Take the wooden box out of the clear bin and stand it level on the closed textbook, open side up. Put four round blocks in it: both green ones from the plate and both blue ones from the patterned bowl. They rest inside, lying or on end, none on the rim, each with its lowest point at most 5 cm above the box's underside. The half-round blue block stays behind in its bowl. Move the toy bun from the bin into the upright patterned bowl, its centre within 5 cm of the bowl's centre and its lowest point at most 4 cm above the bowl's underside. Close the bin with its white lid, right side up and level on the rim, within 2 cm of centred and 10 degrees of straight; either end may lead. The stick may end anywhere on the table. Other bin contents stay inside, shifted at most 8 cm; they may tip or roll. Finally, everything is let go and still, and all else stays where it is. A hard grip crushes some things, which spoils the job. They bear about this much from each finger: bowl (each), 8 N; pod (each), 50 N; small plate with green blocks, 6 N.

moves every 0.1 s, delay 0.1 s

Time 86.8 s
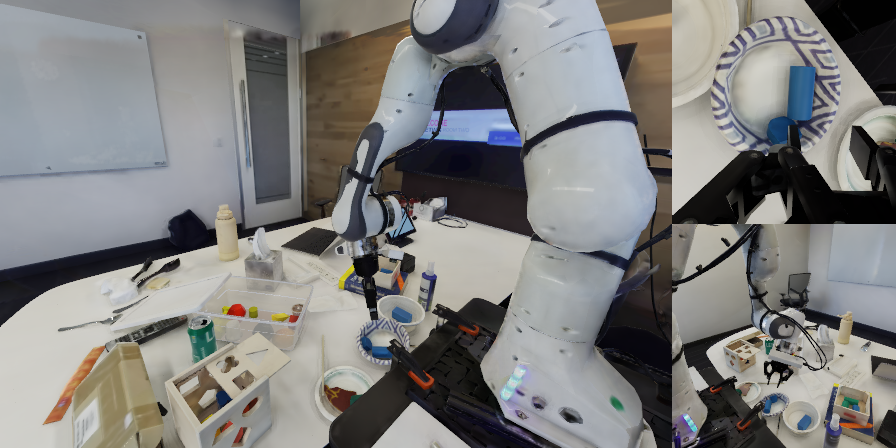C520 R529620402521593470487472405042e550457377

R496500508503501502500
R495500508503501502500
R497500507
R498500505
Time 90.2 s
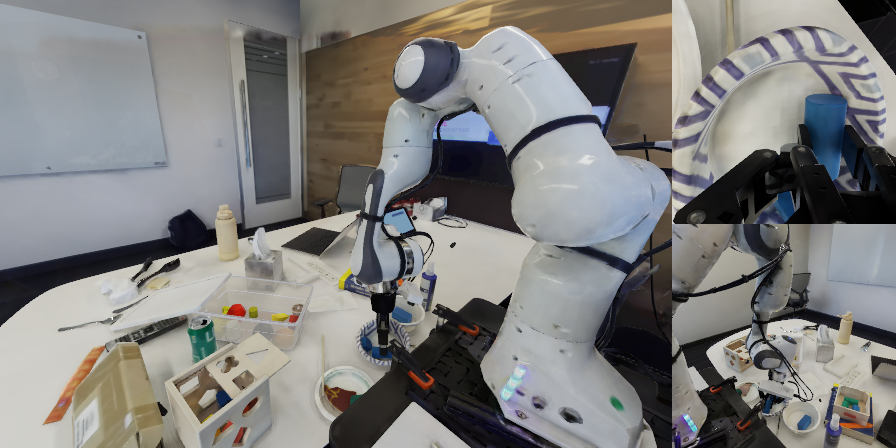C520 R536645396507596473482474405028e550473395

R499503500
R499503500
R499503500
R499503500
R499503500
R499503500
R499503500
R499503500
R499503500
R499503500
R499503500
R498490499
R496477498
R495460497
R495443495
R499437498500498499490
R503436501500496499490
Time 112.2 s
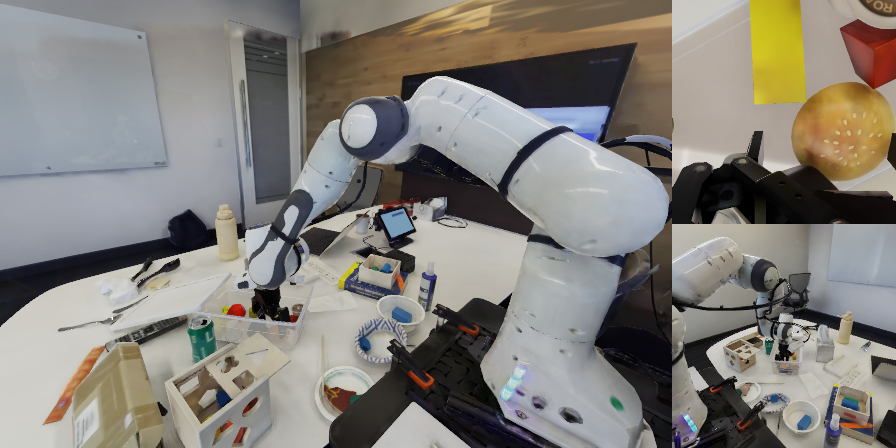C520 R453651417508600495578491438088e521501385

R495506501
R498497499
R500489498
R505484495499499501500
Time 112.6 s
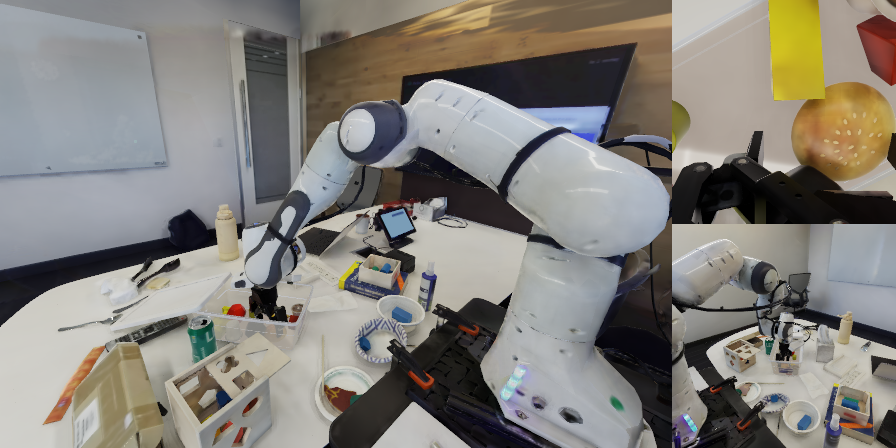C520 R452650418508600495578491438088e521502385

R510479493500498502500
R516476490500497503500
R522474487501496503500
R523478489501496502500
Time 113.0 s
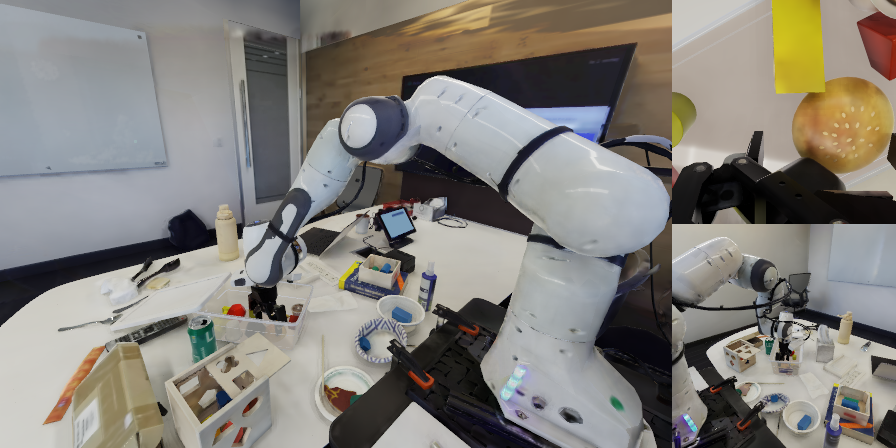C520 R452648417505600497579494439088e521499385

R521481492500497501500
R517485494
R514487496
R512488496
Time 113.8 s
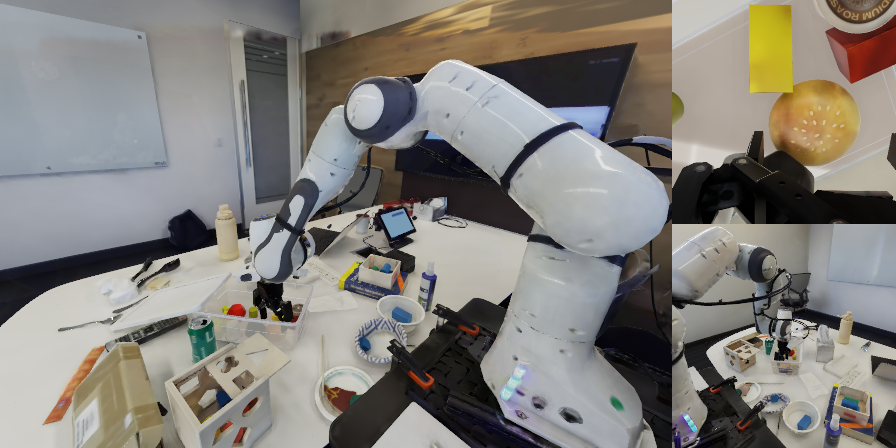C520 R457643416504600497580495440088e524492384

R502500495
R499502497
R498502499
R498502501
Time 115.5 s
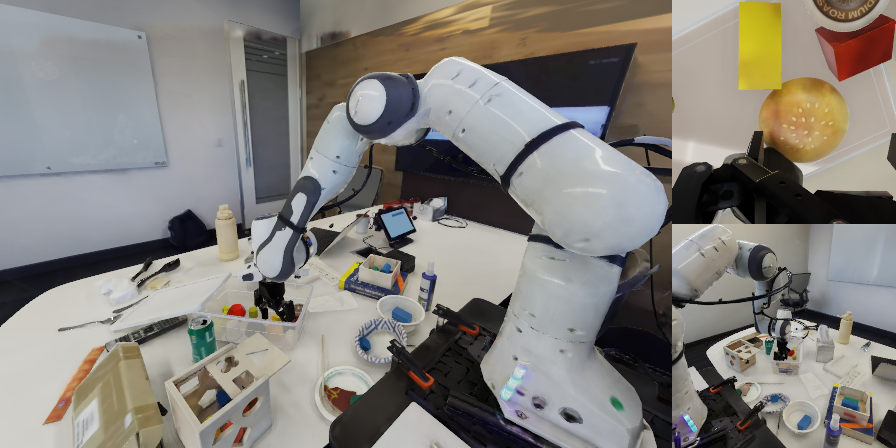C520 R457643415504600497580495441088e524491385

hold
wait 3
R499501501501502501500
R497504503502505502500
R496506504503507502500
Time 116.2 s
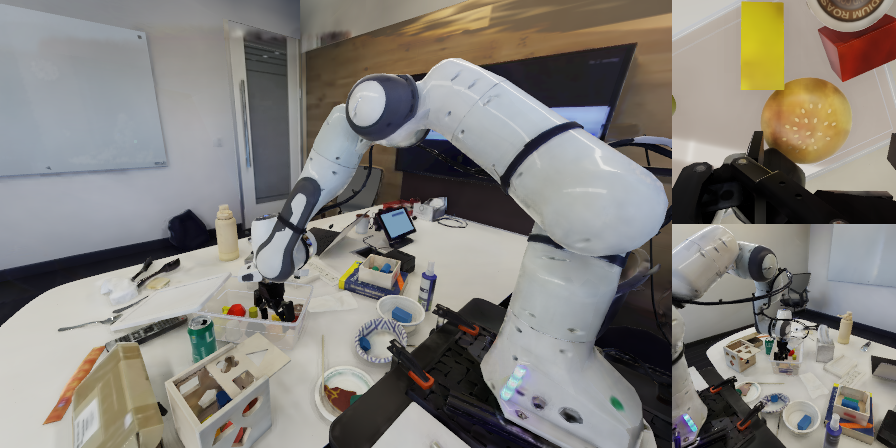C520 R456644415503600497580496441088e524492385

R496508505503510503500
R497511505503509502500
R498513504503508501500
R498514503502505500500
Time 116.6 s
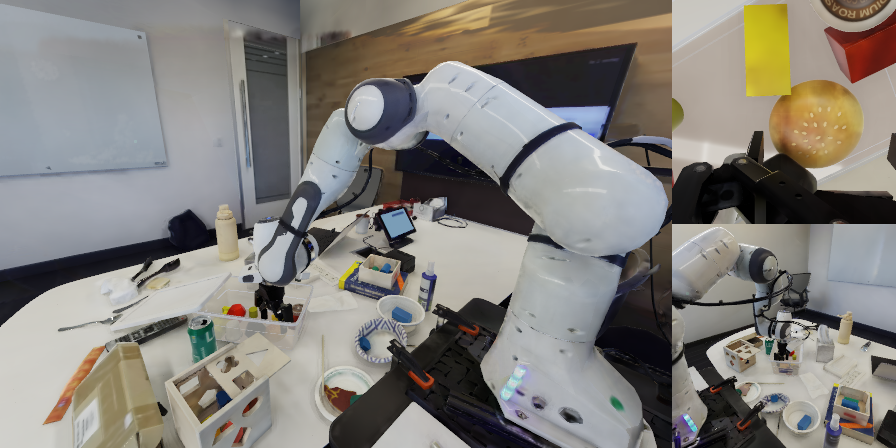C520 R455646416500600498576499436088e524494385

R498515502502504500500
R498515502502503500500
R498515502502503500500
R498511502502503500500
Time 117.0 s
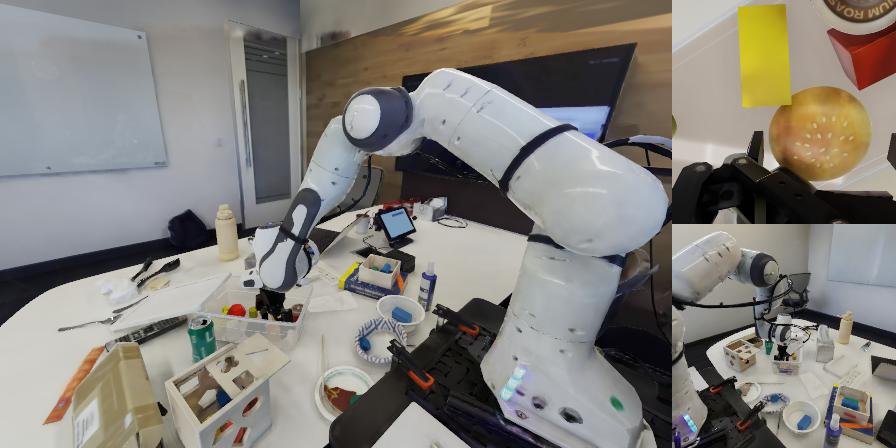C520 R455650416500600498576499435088e523497386

R498507502502503499500
R498503502502503499500
R498500502502503499500
R499500502502503499460
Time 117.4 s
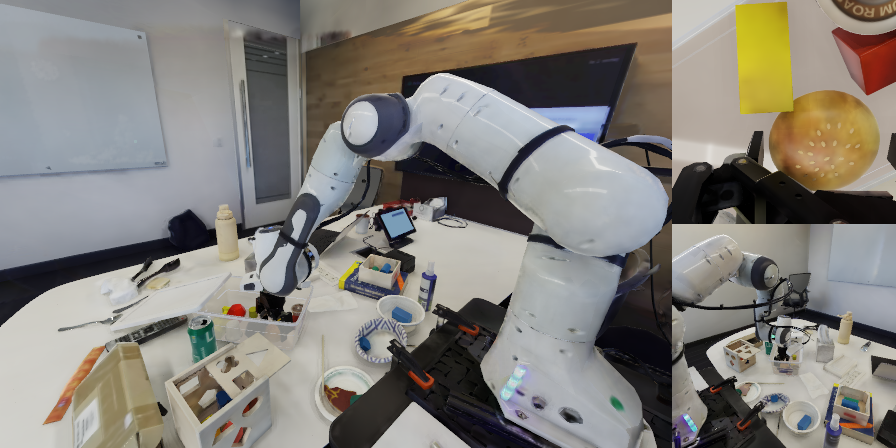C520 R455652417500600498576499435088e522499386

R500500502502503499460
R500500501501502499460
R500500499501501500460
R501500499500501500460
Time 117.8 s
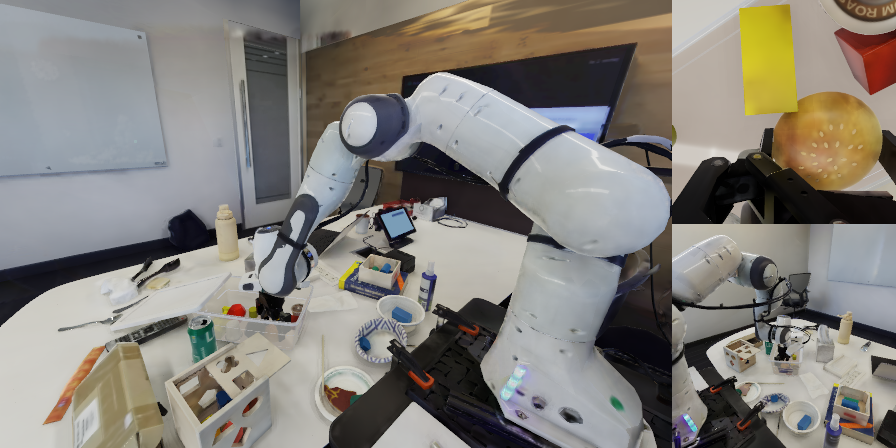C520 R454652417500600500574500433075e521499385

R501500499500501500460
hold
hold
hold
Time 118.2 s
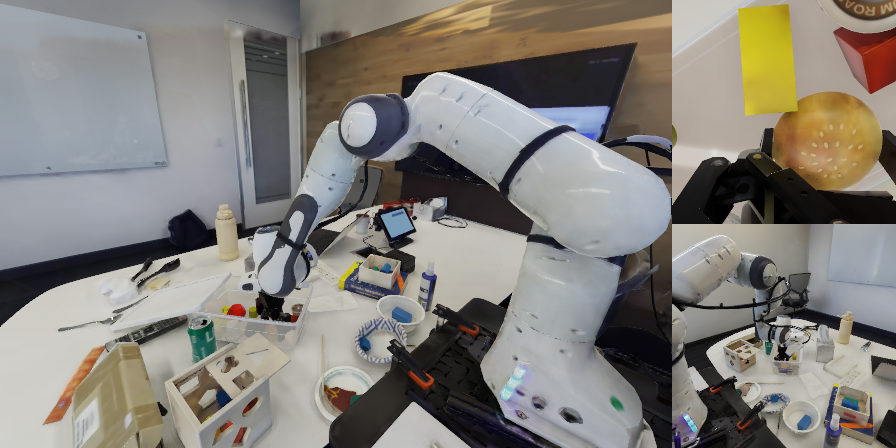C520 R454652417500600500574500433075e521498384

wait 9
R502489499
R502479499
R501466499
R501455500
R501439500
R502429499
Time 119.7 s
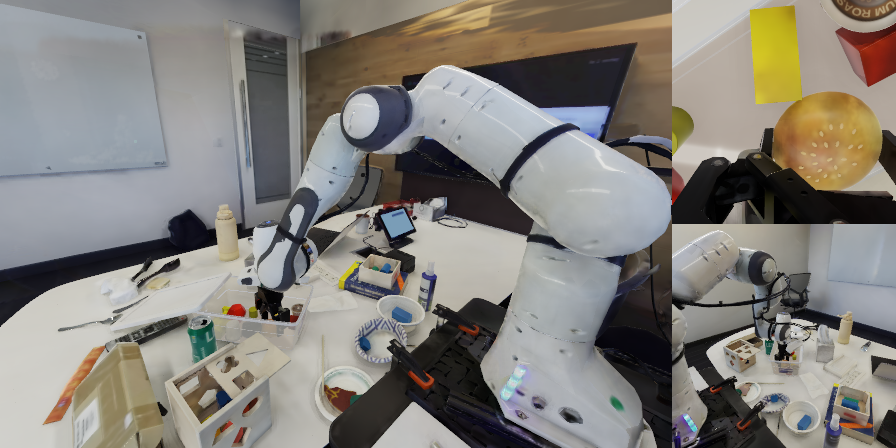C520 R453644419498600502574502433075e523493383

R504425497498500498490
R506426496497500497490
R513438495497502498490
R518450495497505498490
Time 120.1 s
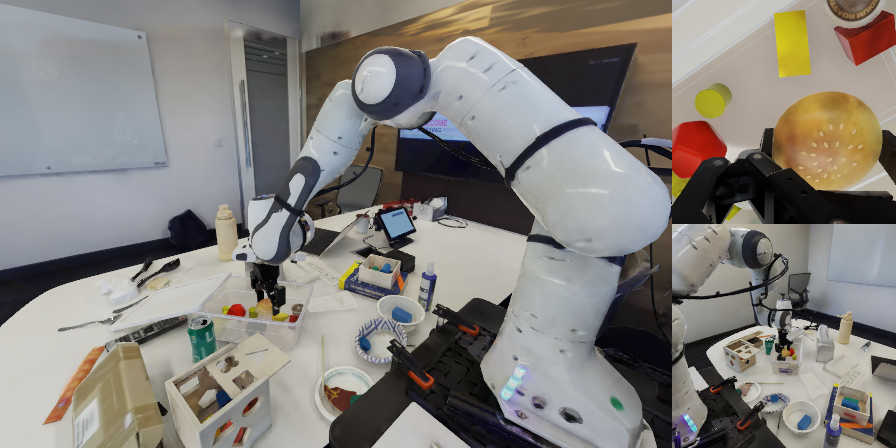C520 R451625420498600502573503432075e527481380

R527467494497510499490
R532479493497514499490
R540486493497521500490
R544489494498526501490
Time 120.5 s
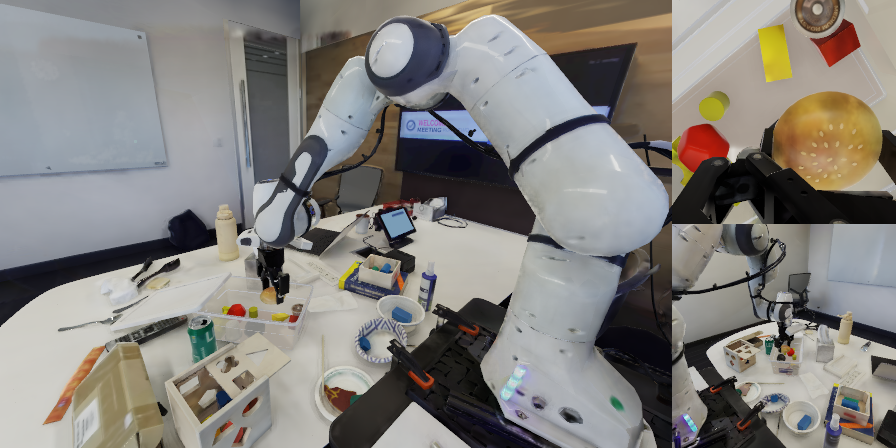C520 R457619419499600500563501422075e531473379

R551490495499532502490
R556489494500536503490
R559488493500538503490
R560487492500539503490
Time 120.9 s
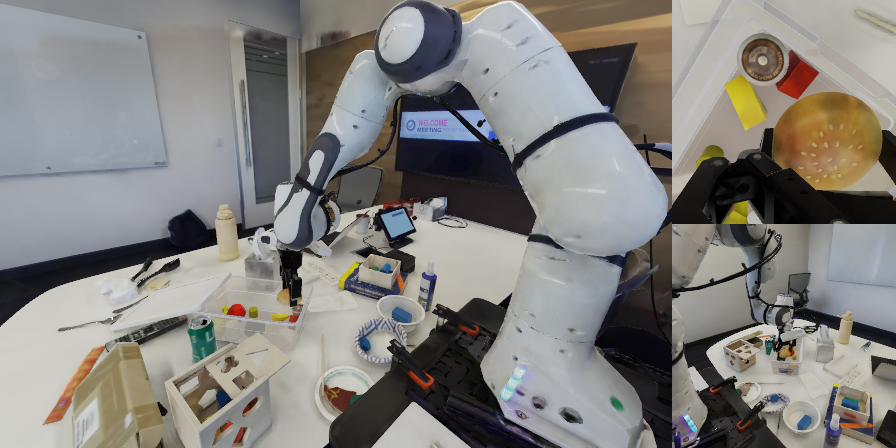C520 R472620419496600501531502405075e535467377

R560487491500539503490
R558487491500539503490
R558488490499539503490
R556490490499539503490
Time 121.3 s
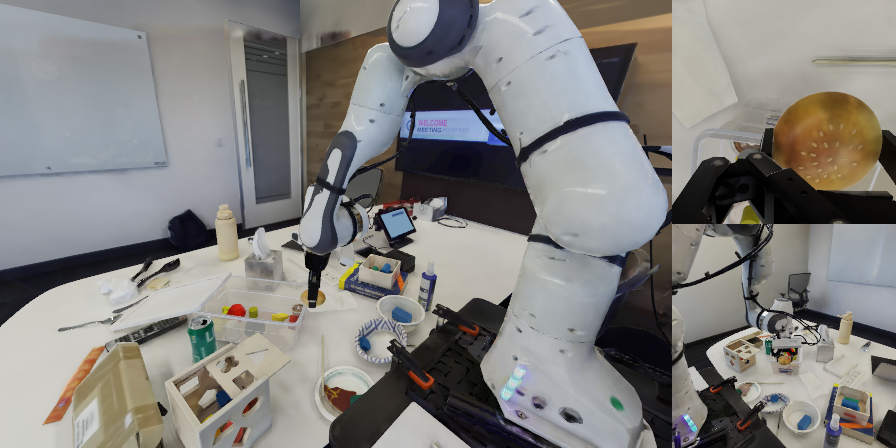C520 R489620418494600504489503401075e540462375

R556492490499539504490
R555494491499539504490
R555496492499539504490
R553497491499539504490
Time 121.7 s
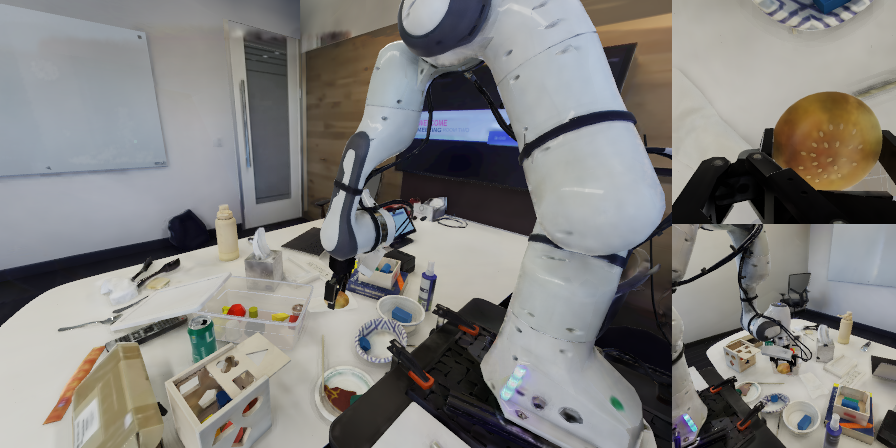C520 R509621417493599508444503417075e545459376

R549497491499538505490
R546498490499537505490
R540498491499533505490
R534498492499529504490
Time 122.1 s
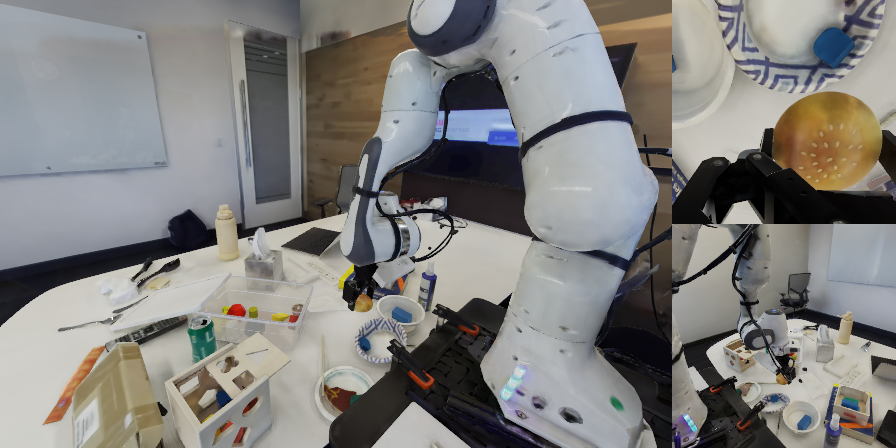C520 R525622415494599511417501444075e550458380

R524498494499522504490
R516498494498517504490
R505498495498510503490
R498498496498505502490
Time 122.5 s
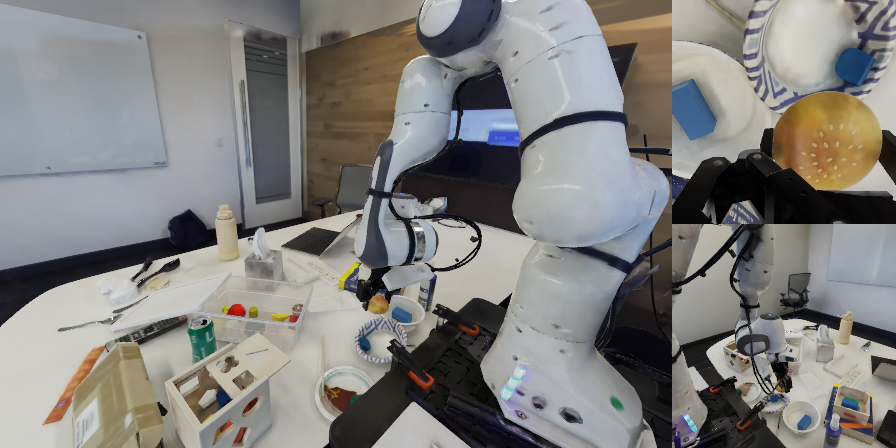C520 R532622415494599512409500459075e554458383

R493498497
R491498496
R491498497
R491498497
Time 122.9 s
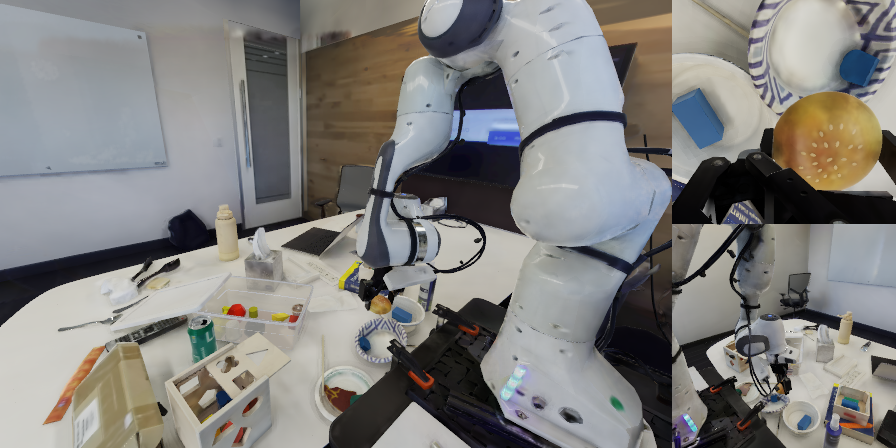C520 R532622414494599512408499461075e555458383

R492498498
R495498499
R498498501
R499498502
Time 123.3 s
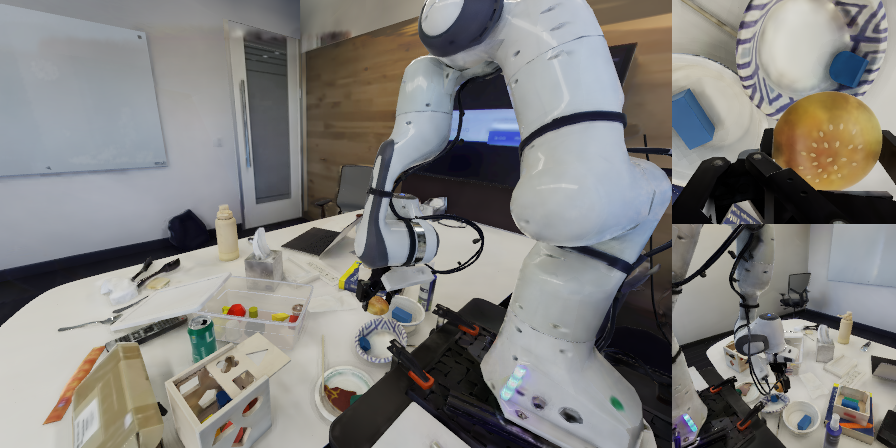C520 R531622413493599512408498461075e555458383

R500499502
hold
hold
hold
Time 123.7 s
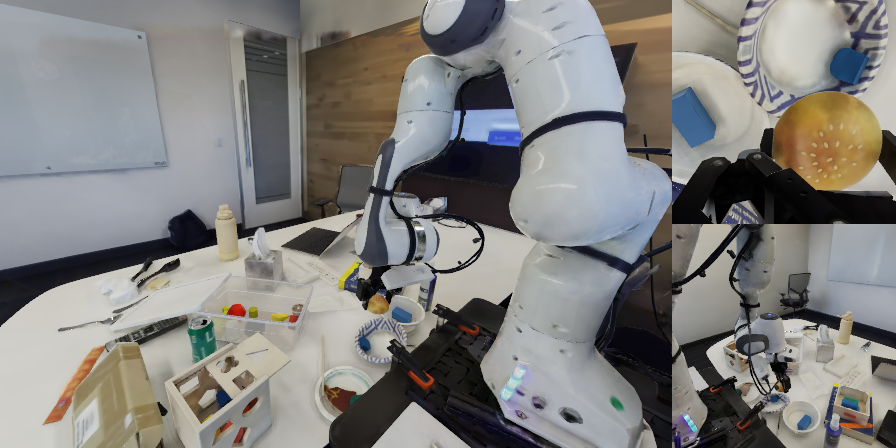C520 R531621414493599512408498461075e555458383

hold
hold
hold
hold
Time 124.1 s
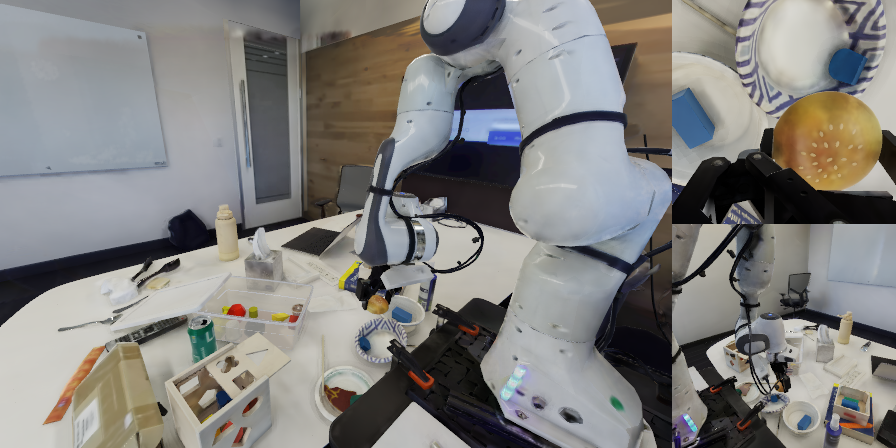C520 R531621414493599511408497461075e555459384

R502510491499503500490
R503521481498508500490
R505533472497512500490
R507542467498516500490
R508546473499514500490
R507546480500511500490
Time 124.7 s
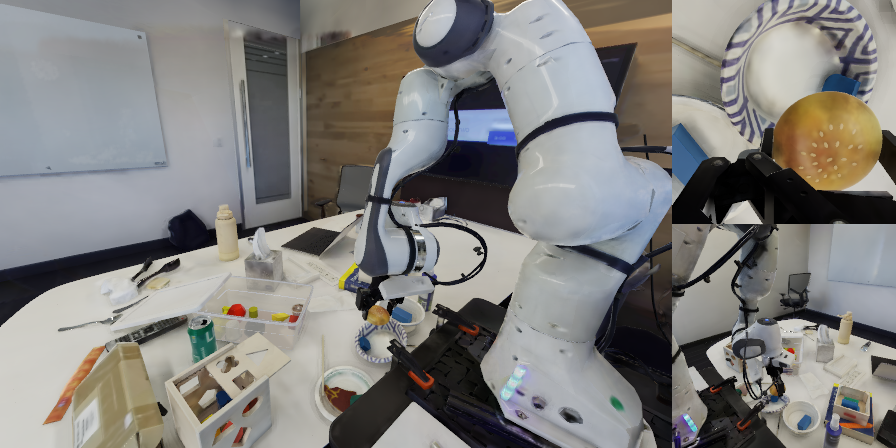C520 R532631405494600507404496472075e553466390

R504542490501507500490
R501538497501505500490
R499533500502504501490
R499528501502503501490
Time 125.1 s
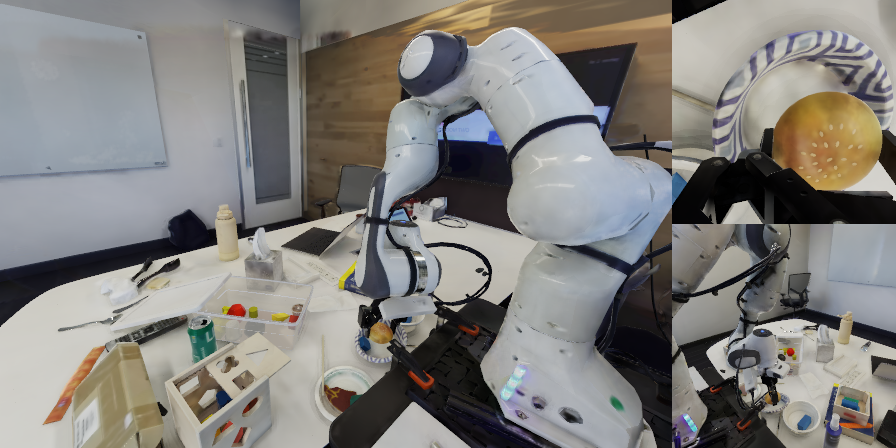C520 R533639402495600506403497475075e550475396

R501521501502503501490e492526512
R501514501502502501490
R502509501502502500514
R502506501503502500511
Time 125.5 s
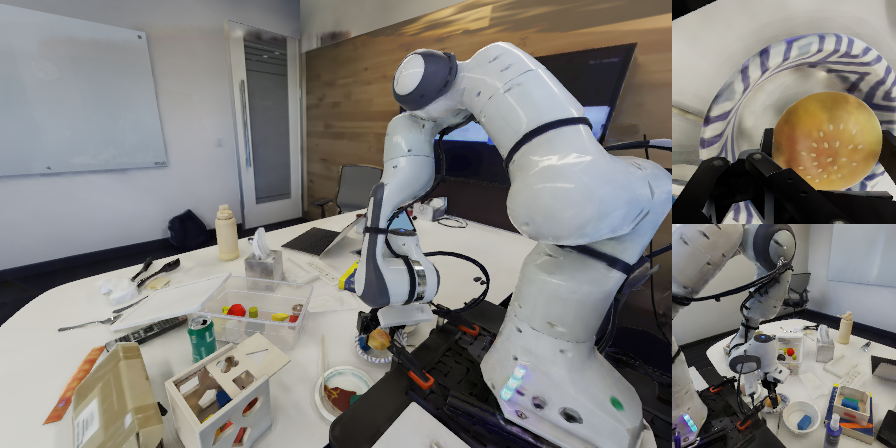C520 R533643402494600506403496476075e550480399

R501505501503502500512
R501505500503501500505
R501505499
R501505498
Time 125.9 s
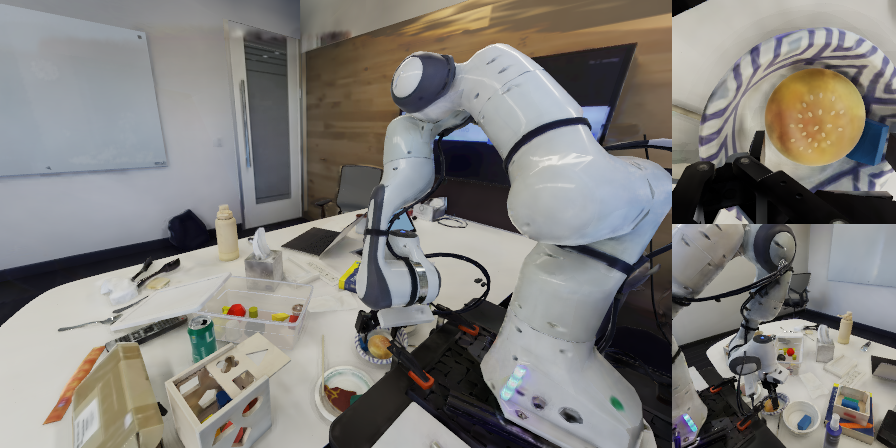C520 R533643403494599508403496477086e549481399

R500503499
hold
hold
R500499502
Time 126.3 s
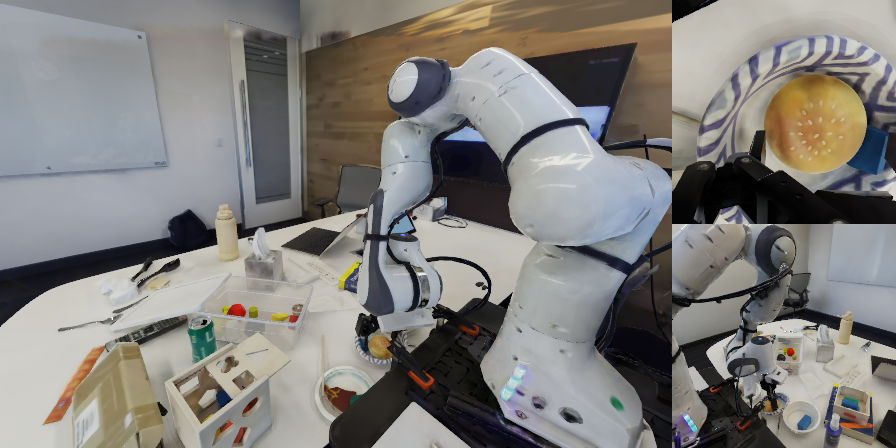C520 R533644402494599509403497477086e547482399

hold
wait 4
R501486498
R502472497
R501456496
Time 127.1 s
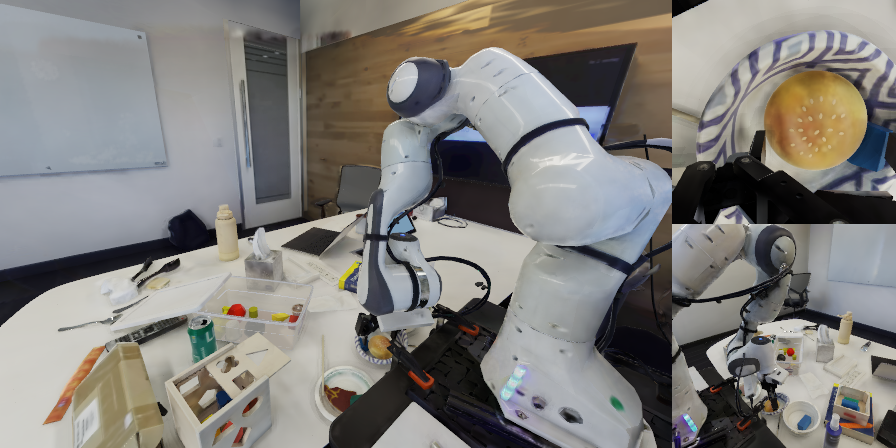C520 R533643403494599510403497477086e548480398

R501443494498499499500
R493440494497495498460
R487441496497492496460
R472448501497484494460
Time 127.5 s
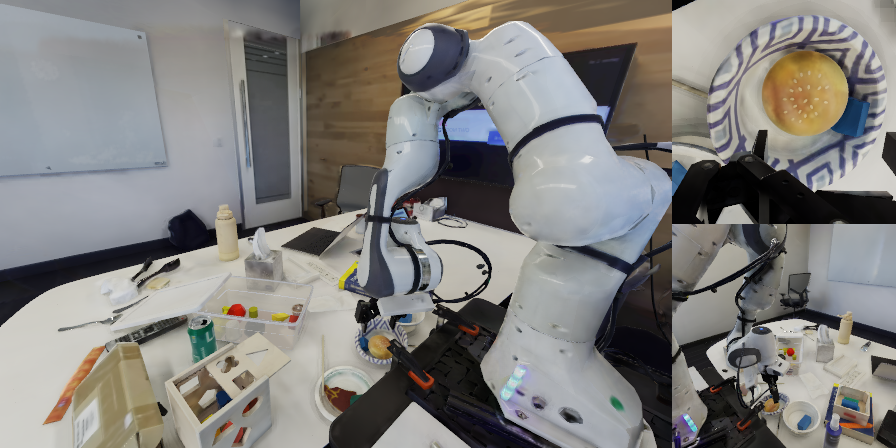C520 R530631404494599508403496474073e548468388

R461455505498479492463
R443459511497472491473
R428462516496467491482
R416464521494467492492
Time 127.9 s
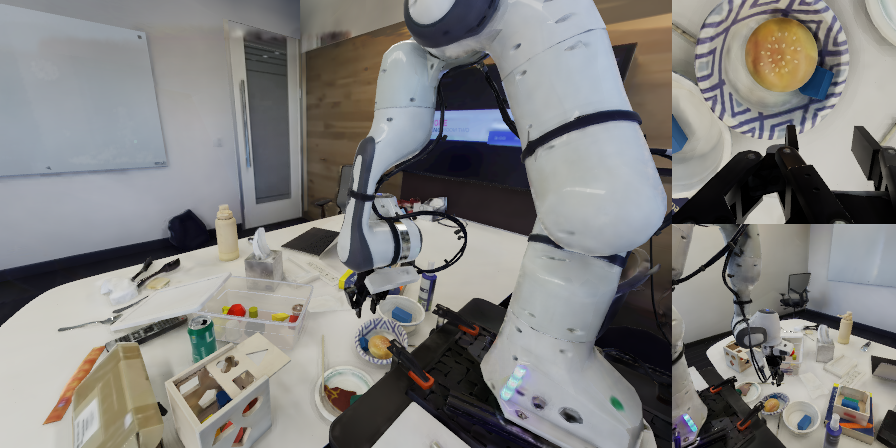C520 R517620408501600506412504452036e542456368

R411467527493469493500
R413474531491480497500
R416481535489489500500
R415491537486502505500
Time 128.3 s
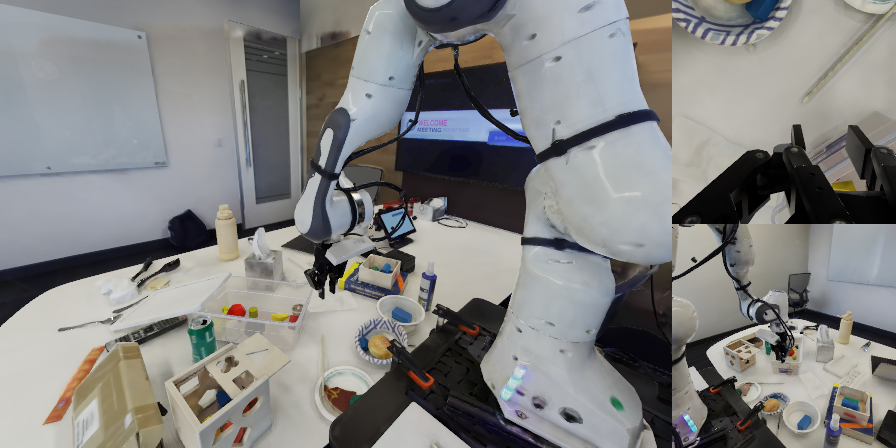C520 R489608415503600499426502433036e536456359

R412499537483511509500
R406506534479520514500
R402510532477526517500
R398510531476529518500
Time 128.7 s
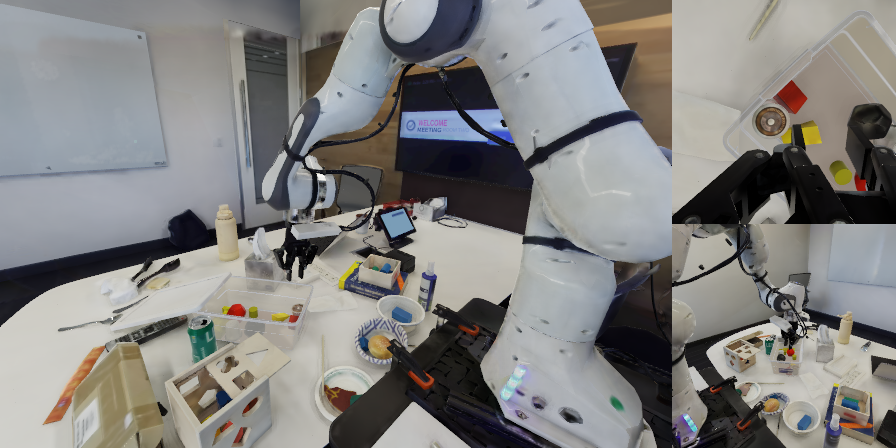C520 R464605426490598485417483447036e532465368

R395509530475531519500
R396507528476531519500
R398505528476530519500
R409504525478527517500
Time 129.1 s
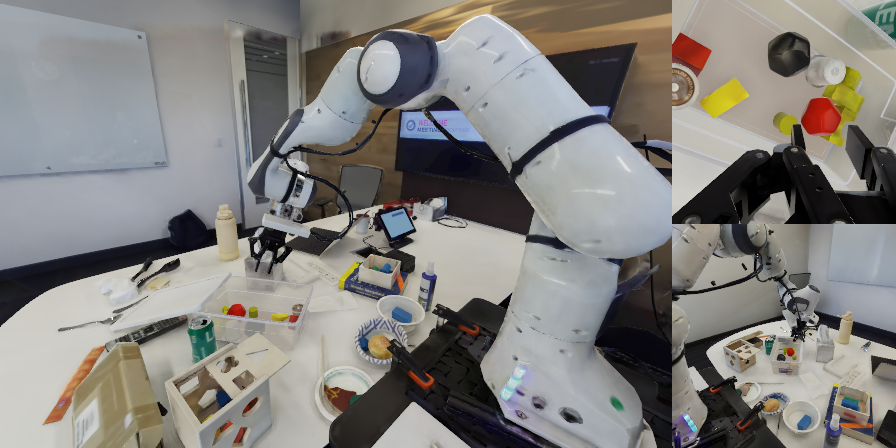C520 R437605435466590473410460481036e527480380

R418503522480524516500
R434502518484519514500
R446501514487515512500
R463499509490509509500
